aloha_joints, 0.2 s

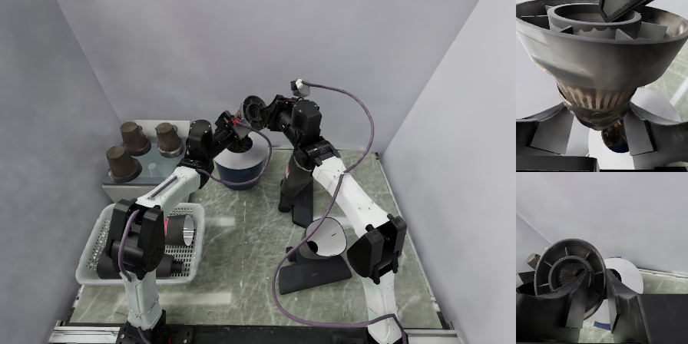R joints 30 128 131 -5 3 23, 574 32 380, 89 46 -2, 42 -82 -39, 24. L joints -14 114 90 26 23 36, 585 115 308, 80 -60 4, -46 -66 -59, 64. Camera -60 33 867, 63 2 -78, 6 -100 2
[-0.237, 1.981, 1.571, 0.446, 0.396, 0.622, 0.74, 0.522, 2.228, 2.290, -0.080, 0.046, 0.407, 0.28]

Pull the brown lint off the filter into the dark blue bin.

[-0.208, 2.007, 1.538, 0.504, 0.422, 0.621, 0.40, 0.522, 2.228, 2.290, -0.080, 0.047, 0.405, 0.00]
